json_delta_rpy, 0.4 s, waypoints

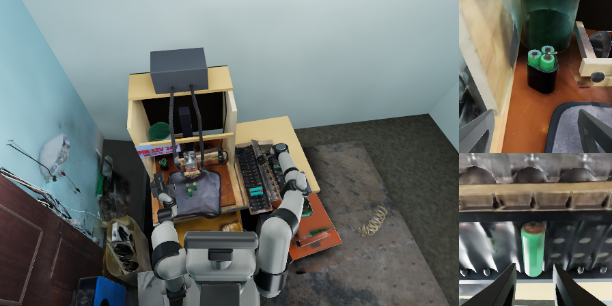R 582 -291 58, 6 -21 -98, 97 26 1, 29. L 453 308 91, 92 23 -33, 25 -97 0, 65. Camera -193 -10 1291, 56 -1 -83, 1 -100 2

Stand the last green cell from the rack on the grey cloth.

{"right": {"position": {"x": 0.0, "y": 0.0, "z": -30.0}, "rotation": {"roll": 0.5, "pitch": 0.3, "yaw": 0.4}, "grip": 0.31}, "left": {"position": {"x": 0.2, "y": -0.4, "z": -0.2}, "rotation": {"roll": 0.6, "pitch": -0.1, "yaw": -0.4}, "grip": 0.73}}
